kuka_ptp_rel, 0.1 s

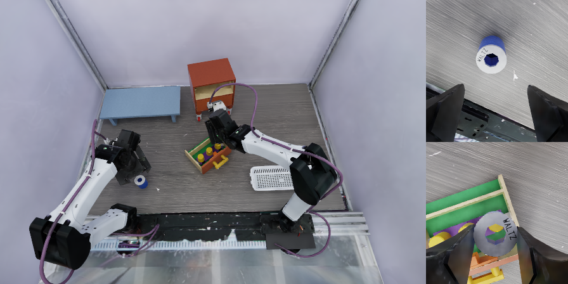R joints 42 94 66 -16 17 14, 343 -41 134, 70 25 -66, 36 -93 2, 43. L joints -14 59 47 -63 -15 -45, 173 280 115, 30 18 -94, 55 -84 1, 72. Camera -164 -24 929, 51 0 -86, -1 -100 -1

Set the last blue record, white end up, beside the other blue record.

R: PTP_REL {A1 -0.11, A2 0.10, A3 -0.47, A4 0.63, A5 -0.19, A6 0.01}
R: GRIP(0.0)
L: PTP_REL {A1 -0.10, A2 -0.02, A3 0.04, A4 -0.06, A5 -0.04, A6 -0.13}
L: GRIP(73.1)
